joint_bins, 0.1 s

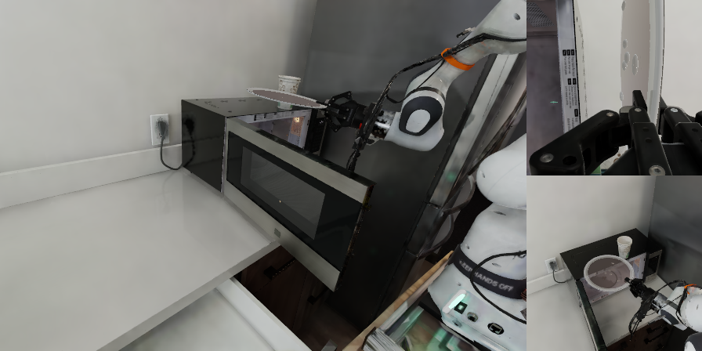R joints -17 -16 0 -160 131 109 -63, 533 9 370, 87 48 10, -7 -7 99, 11. Camera -18 664 489, 70 -58 -42, -59 -80 12

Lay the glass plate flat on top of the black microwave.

133 137 132 139 140 134 122 1
